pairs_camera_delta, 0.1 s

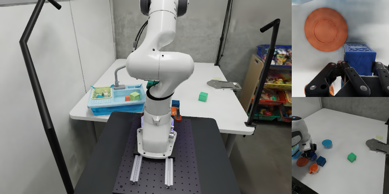R 111 46 1309, -1 87 50, 15 -49 86, 45. Camera 725, 0 -87 -50

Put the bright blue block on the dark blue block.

position x=+0 y=-8 z=-11 rotation rx=-0.6 ry=+0.0 rz=-0.2 grip=-41
